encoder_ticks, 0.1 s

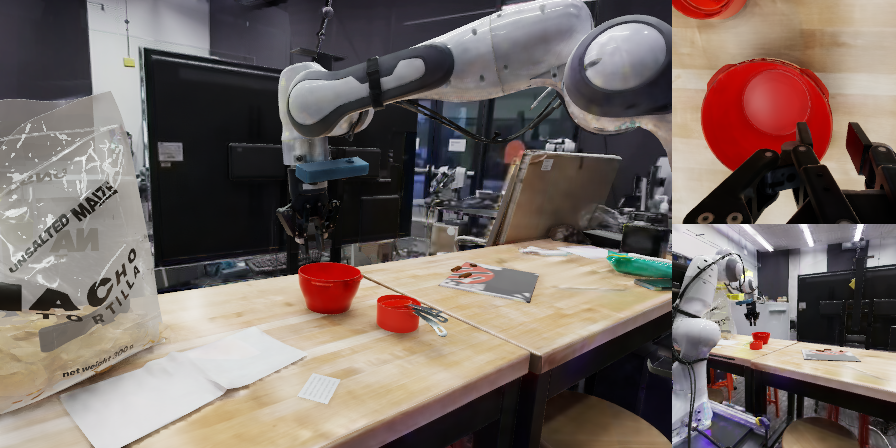R joints 6 21 15 -84 -12 101 26, 633 179 145, -2 -12 -99, 6 99 -12, 32. Camera -7 616 330, 78 -60 -17, -60 -80 4
2116,2288,2220,1096,1916,3202,2346,32

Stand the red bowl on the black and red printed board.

2128,2332,2220,1161,1906,3178,2352,32
